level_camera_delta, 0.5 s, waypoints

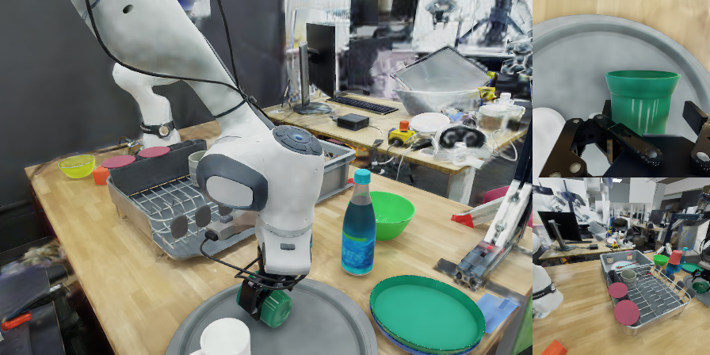R -19 489 499, -16 98 15, 68 0 73, 88. Camera 515, -2 42 91, 100 6 0

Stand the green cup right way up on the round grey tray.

R484487491486498486499
